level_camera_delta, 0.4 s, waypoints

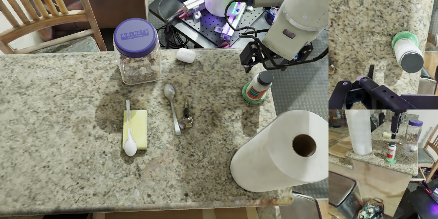R 252 576 334, -2 100 1, 100 2 7, 86. Camera 733, 0 93 36, 100 0 0

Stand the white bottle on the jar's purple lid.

R519502501499503498500
